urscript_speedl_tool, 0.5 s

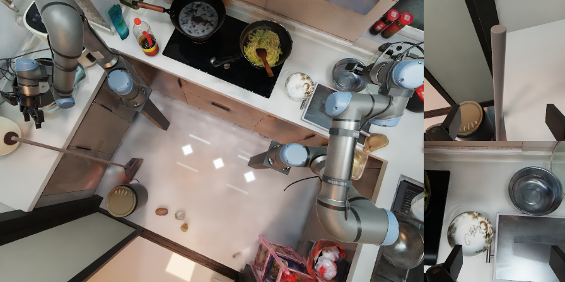R 611 784 410, 20 86 47, 92 0 -38, 88. L -912 1000 238, -29 55 -79, -86 21 46, 87. Camera 2030, 0 99 15, 100 0 0

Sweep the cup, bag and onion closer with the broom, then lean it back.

speedl(in_tool([0.000, 0.000, 0.000, 0.00, 0.00, 0.00]), a=5) # right
rq_move(0) # right
speedl(in_tool([-0.056, -0.003, 0.141, 0.02, 0.00, -0.01]), a=5) # left
rq_move(102) # left
